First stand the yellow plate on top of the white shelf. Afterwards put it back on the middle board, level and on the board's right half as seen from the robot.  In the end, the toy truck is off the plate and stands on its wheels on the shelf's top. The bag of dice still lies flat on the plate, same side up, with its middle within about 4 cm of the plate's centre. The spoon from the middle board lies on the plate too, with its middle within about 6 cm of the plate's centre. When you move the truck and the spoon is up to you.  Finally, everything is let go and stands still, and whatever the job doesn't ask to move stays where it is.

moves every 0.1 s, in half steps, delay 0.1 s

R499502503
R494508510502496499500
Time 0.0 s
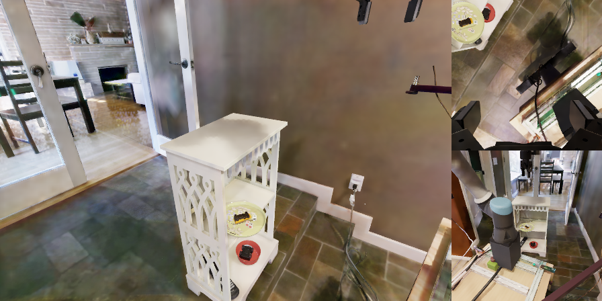C525 R583493379501600501600499498085

R488520520502490499500
R480532530504484498500
R473546540504478498500
R465556547505474497500
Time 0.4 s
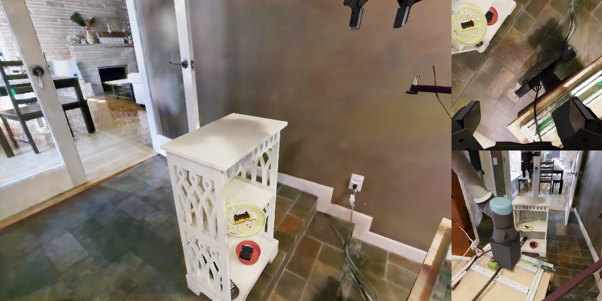C525 R581496383501600503600499504085

R458568550504470496500
R450580552506466495500
R445592550506462495500
R440602546507458496500
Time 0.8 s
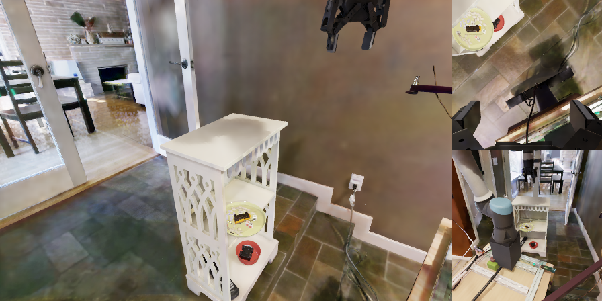C525 R573508393502600508597496523085

R436610541508456494500
R432618534508452494500
R429624524510450493500
R429630511510450493500
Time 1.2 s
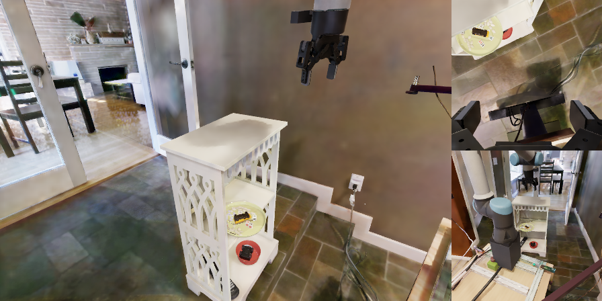C525 R560527401502599515586491549085

R432634498512450492500
R436636488511448490500
R441636476511446490500
R446634464511446490500
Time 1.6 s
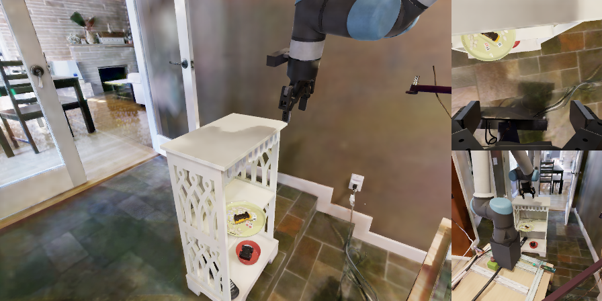C525 R547550402500597523566483573085

R453630452512448489500
R460626444512448489500
R469618435512450489500
R478610430512452489500
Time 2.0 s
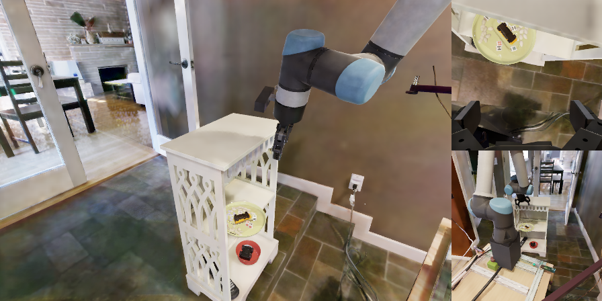C525 R538573395496595531537473589085

R487600426512454489500
R496592426512454489500
R504584424512456489500
R510574426511460490500
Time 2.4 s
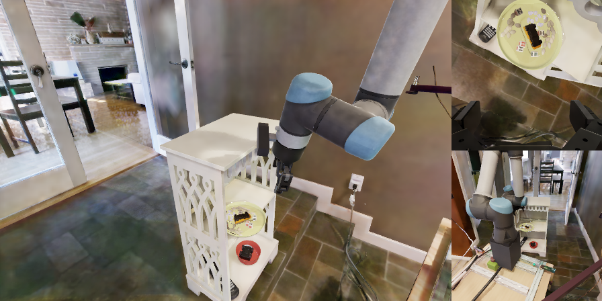C525 R535590382491592537508463593085

R513562428511464490500
R516552434509466491500
R519544439509470491500
R520538447507474492500
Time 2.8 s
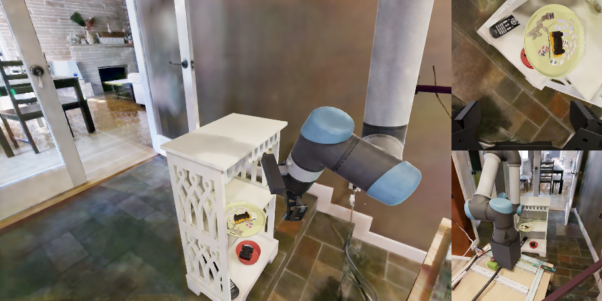C525 R536600371487590542485457589085

R520530454508478494500
R519524461506482495500
R516516470504488496500
R512510480502492495500
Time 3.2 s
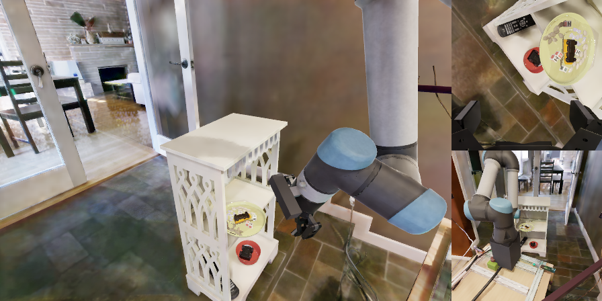C525 R539605363483588544473453584085

R509506491
R506504495
R506504495
R506504495
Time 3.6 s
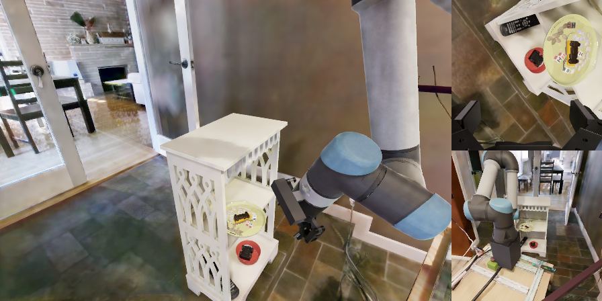C525 R539606362483588545470453583085

R505504497
R504502498
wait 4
R496510504496498502500
R480540523490492503500
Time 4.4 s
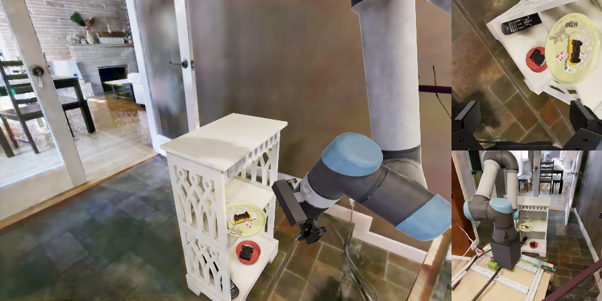C525 R540606362484588544470453583085

R458576550483482506500
R443608578479472511500
R441622597478464518500
R449626608479462524500
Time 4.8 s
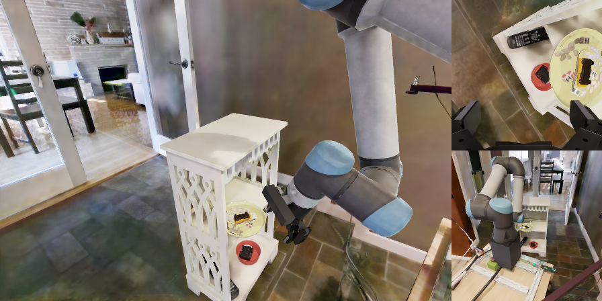C525 R533620371475591532461460583085

R463616608486462530500
R476598599493468530500
R490574581498474528500
R496544554500484518500
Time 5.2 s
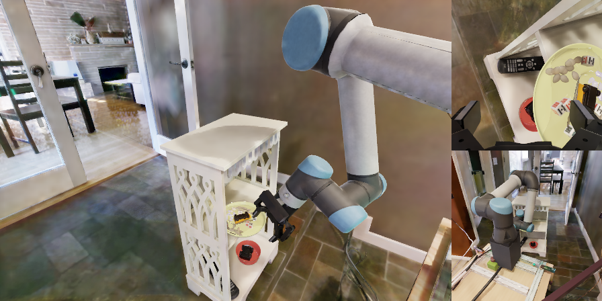C525 R526640390454587516450459576085

R499518525500492509500
R499504507
hold
hold
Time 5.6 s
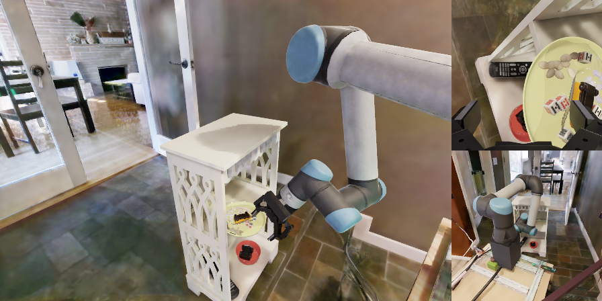C525 R526644394448585514448457574085

hold
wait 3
R496504502500500500460
R496508502500500500460
R496512502500500500460
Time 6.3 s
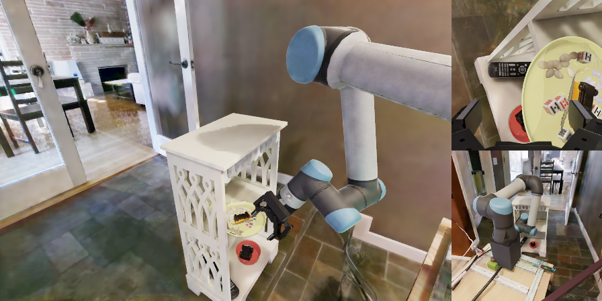C525 R526645395448584514448456574075

R496510500500500500460
R496510500502500499472
R496508500500500500483
R498508501
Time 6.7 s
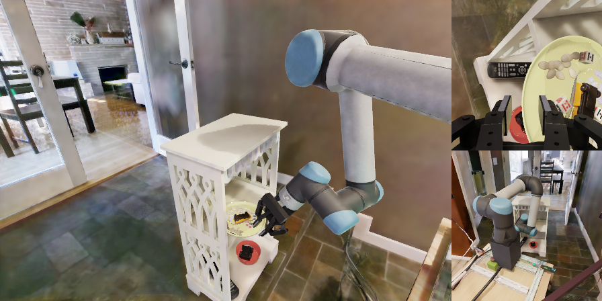C525 R525647395448584514448456574026

R498506501
R497506499
R497506499
R497506499
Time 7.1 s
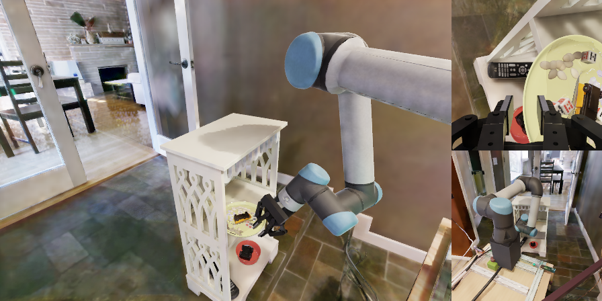C525 R525648395448584514448456574024

R498506501
R498506501
R498504501
R497506499
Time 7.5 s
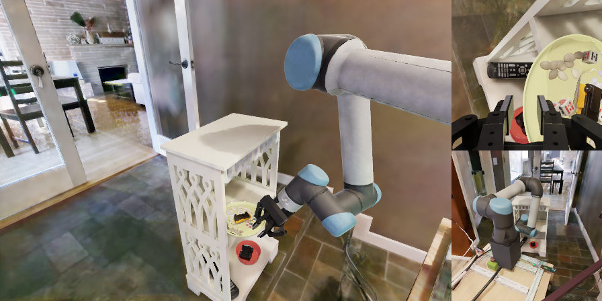C525 R524649396448584514448456574024

R497506499
R497506499
R497506499
R499504498
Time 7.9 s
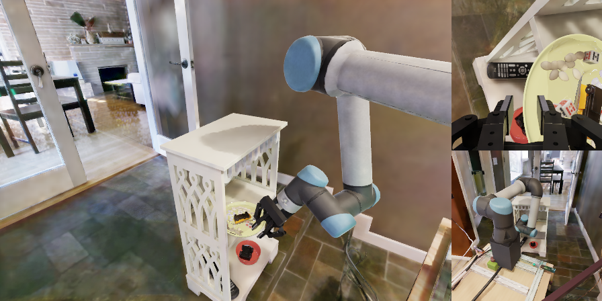C525 R524650396448584514449456574024

hold
hold
hold
hold
R500500500502500499476
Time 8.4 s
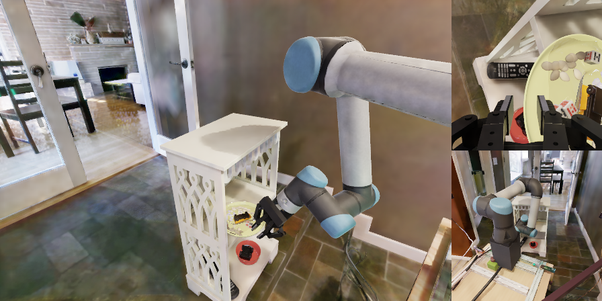C525 R524650396448584514448456574024

R500500500502500499476
R500500500500500500478
R500500500500500500493
hold
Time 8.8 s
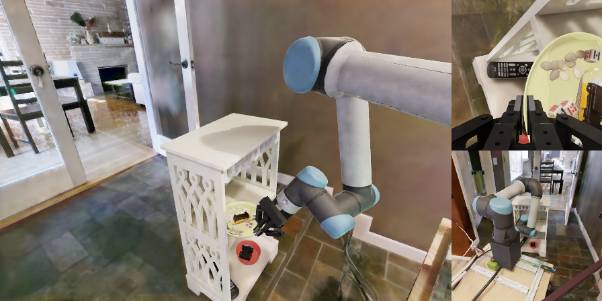C525 R524650396448584514448456574004

hold
hold
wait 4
R500482500
R500464500
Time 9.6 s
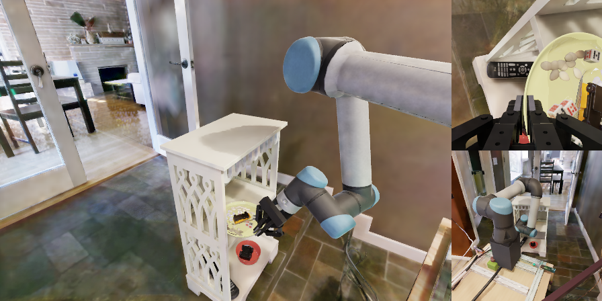C525 R524650396448584514448456573004

R500468500
R499484503
R499496503
R499498503
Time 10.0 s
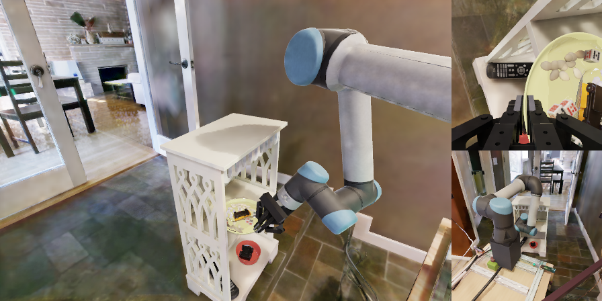C525 R524646395448584514448456573004

R499496503
R499498503
R498498501
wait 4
R511468486500516500496
R521438471500532500496
R529414461500542500496
R529416461500542500496
R528414459500542500496
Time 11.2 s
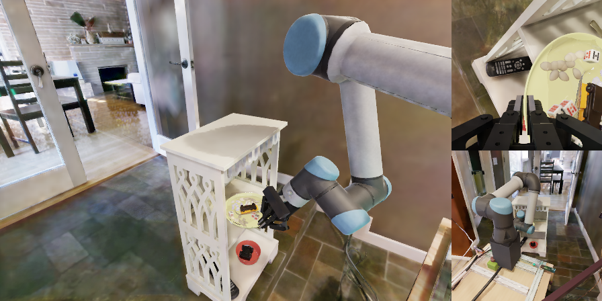C525 R528635390452584524463456582004

R530416458500542500496
R530414458500542500496
R531414460500542500496
R530414458500542500496
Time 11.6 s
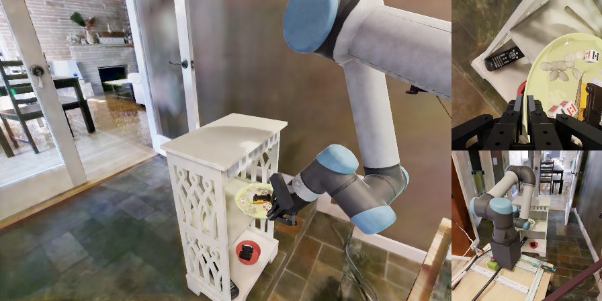C525 R533620383460584535486456589004

R530414458500542500496
R530414458500542500496
R530414458500542500496
R531404464500538500496
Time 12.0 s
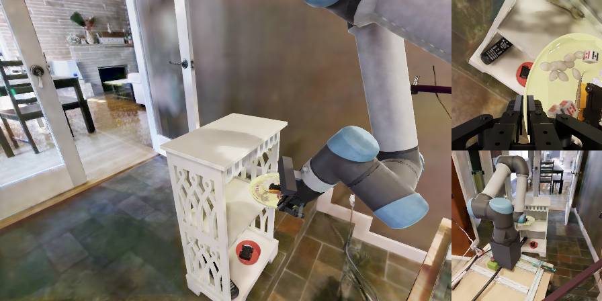C525 R539604375471585545510456589004

R529394468500534500496
R523384484500522500496
R517382494500512500496
R512380505
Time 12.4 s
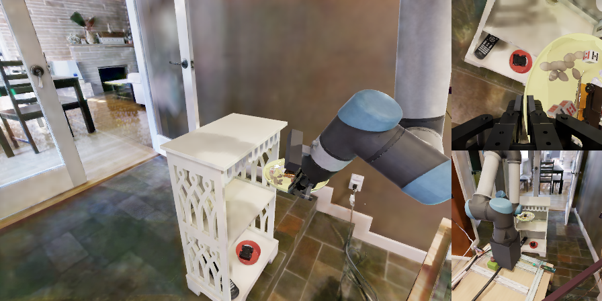C525 R543585371479585549527457586004

R511382508
R510382511
R512382510
R508424507
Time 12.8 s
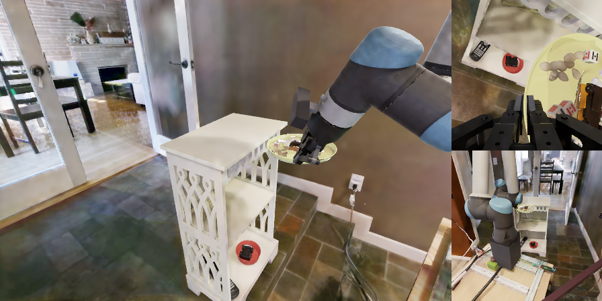C525 R545563372480585549528457586004

R502468504
hold
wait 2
R494504510500498500496
R476508532499488498496
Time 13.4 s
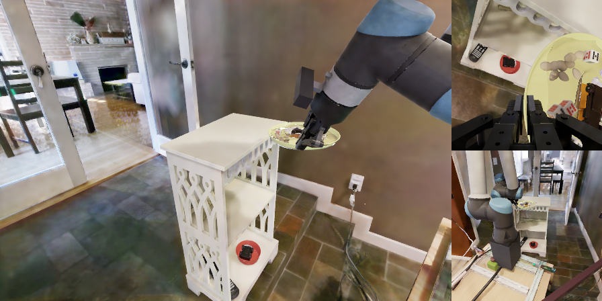C525 R545556373480585549527457586004

R451514563496476497496
R431518593496464497496
R425522614497458499496
R432522624500456500496
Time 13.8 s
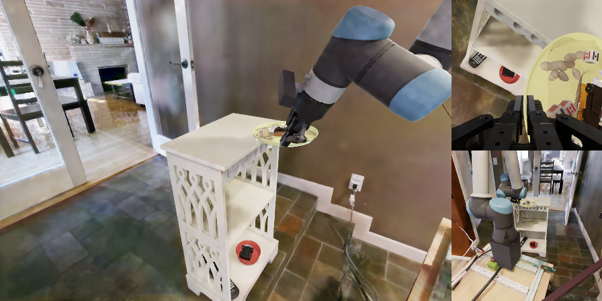C525 R536558385473586544513458590004

R444520620501458502496
R460516603504466503496
R476512568504478503496
R491506531501490502496
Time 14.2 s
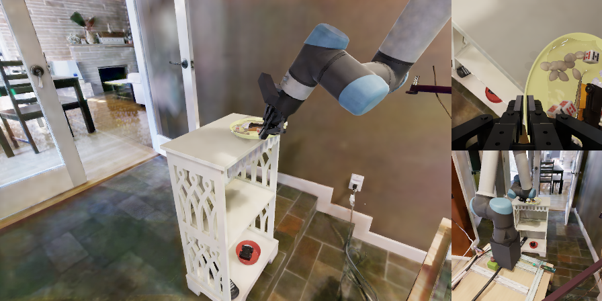C525 R527561405462585538491456590004

R497504508
hold
hold
hold
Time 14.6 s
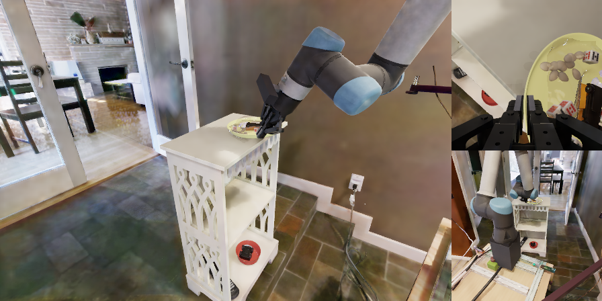C525 R526562408461584536489456589004

hold
R500502500
R500504500
R500506500
R502506499
R502506499
R502506499
R502508499
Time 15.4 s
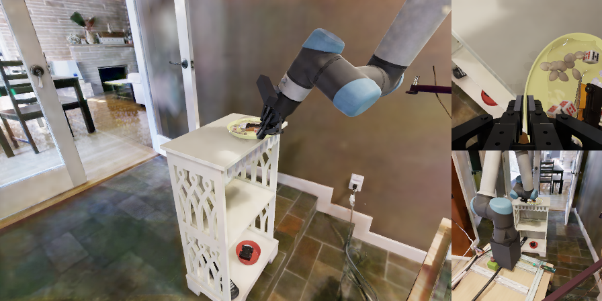C525 R526563408461584537489456589004

R502508499
R502508499
R502508499
R502508499
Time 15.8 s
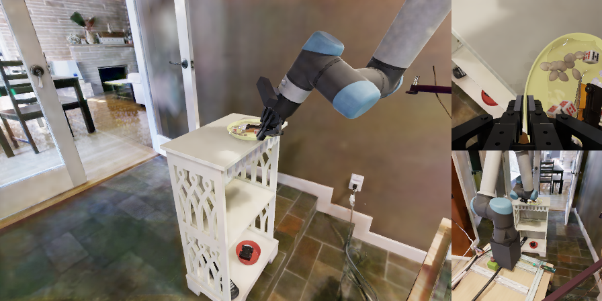C525 R526564408461584537489456589004

R502508499
R501506497
R501506497
R502508499
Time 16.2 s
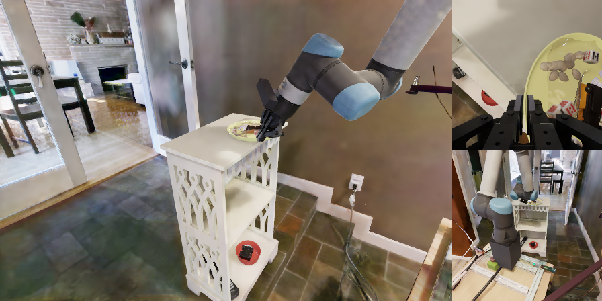C525 R526565408461584537489456589004

R504508498
R503506496
R500500500
hold
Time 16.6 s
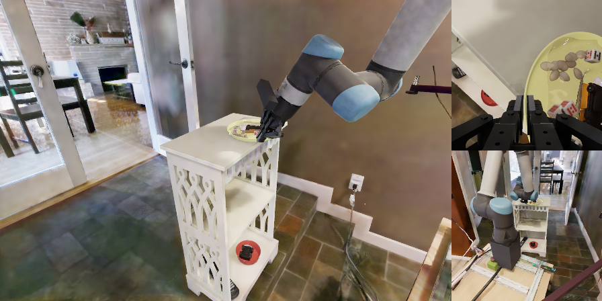C525 R526565408460584537489456589004

hold
hold
hold
R501500497500500500536
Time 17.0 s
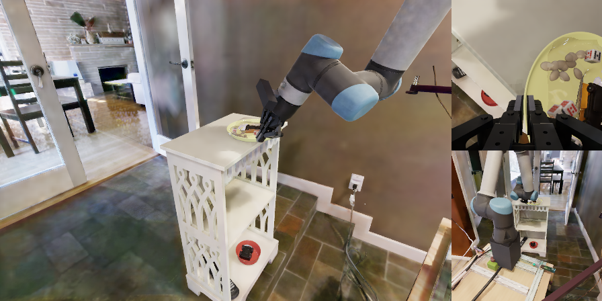C525 R526565408460584536489456589004

R501500497500500500536
R502500499500500500536
R500498500500500500523
R518458487500500504510
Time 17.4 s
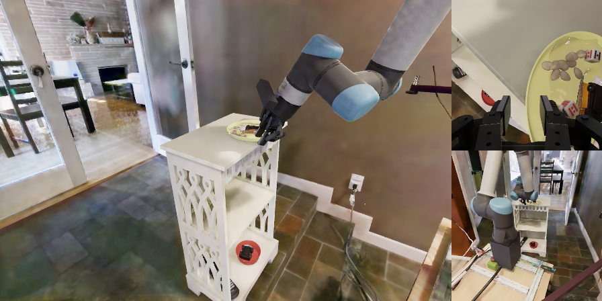C525 R526565408461584536489456589035

R536418473497500508500
R534410487491504522500
R515434512485506532500
R504454530480506541500
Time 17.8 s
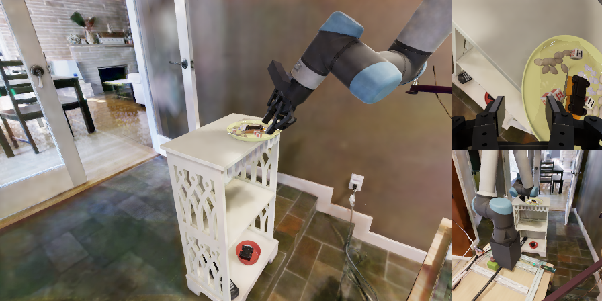C525 R531554406454582534494459591040

R504454530480504541500
R505472520488504526500
R503488510496502511500
hold
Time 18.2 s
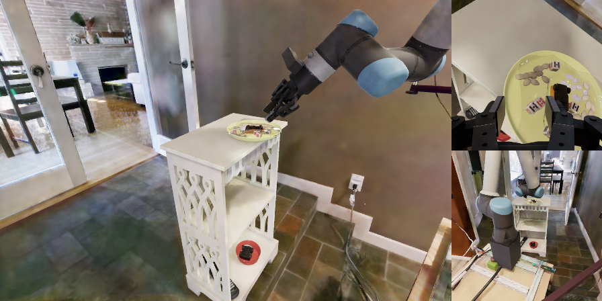C525 R531547410438574528504468595040

hold
hold
R496504506497502504500
R493512526490504516500
R488522551485508532500
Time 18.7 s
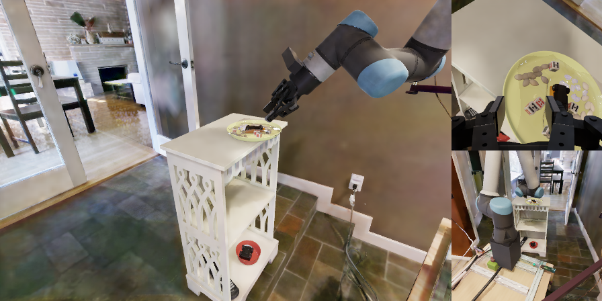C525 R531547411437573528505468595040

R491530572479510547500
R500536576475510553500
R514536572474508556500
R524534557477504552500
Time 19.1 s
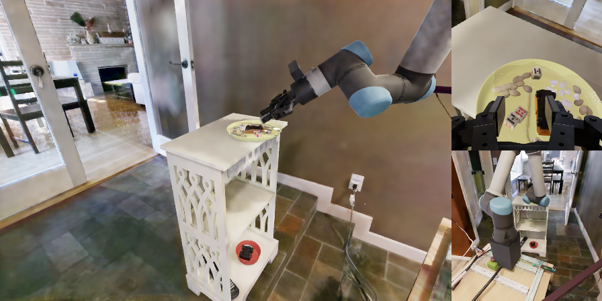C525 R530552422420556523517485597040

R529528539483502542500
R522520522488502526500
R510510511495502512500
R503502505
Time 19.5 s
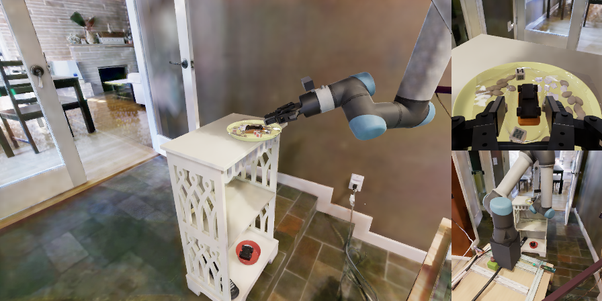C525 R534557429410538520521500598040

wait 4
R497504504
R493508504
R490512503500498500500
R490510503
